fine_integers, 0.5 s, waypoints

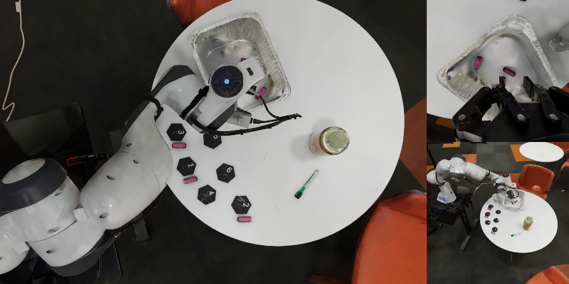R 697 174 162, 15 19 -97, -85 52 -3, 41. Camera 564 -71 1207, 2 9 -100, 96 -28 0
69675,17437,16183,-14284,25406,1369,4103

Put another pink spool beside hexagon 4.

74966,24041,9523,-13997,25176,2085,3993
